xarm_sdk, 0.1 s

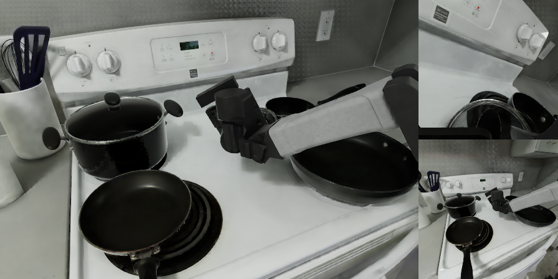R 619 176 75, 87 -49 -10, -38 -78 50, 65. Camera 76 494 416, 78 -31 -54, -38 -92 -2
arm.set_servo_cartesian([618.8, 175.6, 75.2, 100.9, -59.3, 51.3])
arm.set_gripper_position(750)

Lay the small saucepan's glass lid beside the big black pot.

arm.set_servo_cartesian([634.3, 164.6, 68.9, 100.7, -59.6, 51.5])
